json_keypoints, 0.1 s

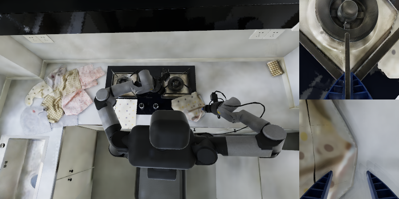R 265 -337 35, 21 14 -97, -2 -99 -15, 51. L 392 -15 102, 12 -40 -91, -68 -70 21, 5. Camera 0 4 1196, 28 7 -96, 3 -100 -7
{"right": {"points": [240.2, -354.0, 151.3, 265.9, -301.5, 40.6, 264.7, -371.7, 29.8]}, "left": {"points": [377.6, 32.6, 211.4, 383.8, -24.2, 105.1, 401.2, -6.4, 99.7]}}

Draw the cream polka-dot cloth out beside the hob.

{"right": {"points": [239.5, -349.5, 150.3, 265.9, -294.7, 40.8, 264.3, -365.4, 28.6]}, "left": {"points": [377.7, 32.7, 211.4, 385.8, -22.3, 104.6, 399.5, -8.3, 100.3]}}
